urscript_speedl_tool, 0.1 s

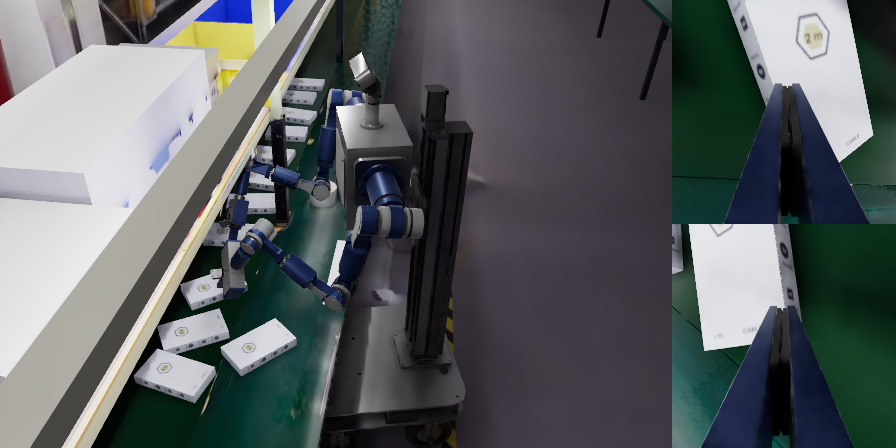R -355 1226 1636, -16 80 -57, -30 51 80, 0. L -355 1220 1449, -40 81 43, -13 -52 85, 0. Base. Camera 1305, 0 56 83, 100 0 0

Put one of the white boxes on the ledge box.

speedl(in_tool([0.056, -0.002, 0.025, -0.27, 0.27, -0.45]), a=5) # right
rq_move(255) # right
speedl(in_tool([-0.003, -0.003, 0.016, 0.05, -0.15, -0.31]), a=5) # left
rq_move(255) # left
set_base([0.000, 0.000, 0.00])
